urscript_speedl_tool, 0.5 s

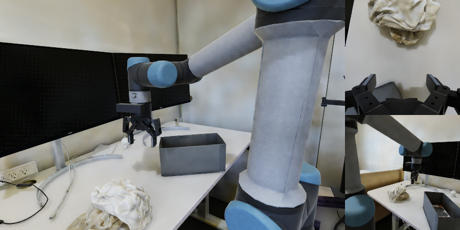R -124 255 646, -4 100 -3, -94 -2 35, 85. Camera 441, -1 23 97, 100 5 0

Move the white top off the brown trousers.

speedl(in_tool([0.149, 0.008, 0.017, 0.01, -0.05, 0.24]), a=5)
rq_move(0)
